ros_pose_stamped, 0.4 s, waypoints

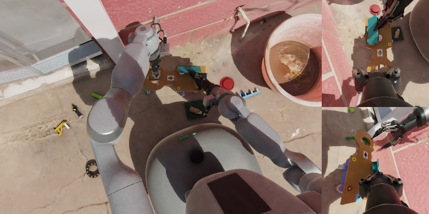R 491 -109 172, 77 26 -58, 63 -21 74, 4. L 545 31 169, -16 -11 -98, -93 35 11, 86. Camera 312 99 1142, 5 -2 -100, -32 -95 0
right_pose: {position: {x: 0.4910, y: -0.1092, z: 0.1725}, orientation: {x: 0.656, y: 0.600, z: 0.420, w: 0.182}}
right_gripper: {position: 0.0040}
left_pose: {position: {x: 0.5449, y: 0.0310, z: 0.1694}, orientation: {x: 0.572, y: -0.814, z: 0.001, w: 0.098}}
left_gripper: {position: 0.0857}

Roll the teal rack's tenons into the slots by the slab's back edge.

right_pose: {position: {x: 0.4910, y: -0.1084, z: 0.1675}, orientation: {x: 0.656, y: 0.600, z: 0.420, w: 0.182}}
right_gripper: {position: 0.0000}
left_pose: {position: {x: 0.5449, y: 0.0309, z: 0.1694}, orientation: {x: 0.572, y: -0.814, z: 0.002, w: 0.098}}
left_gripper: {position: 0.0860}
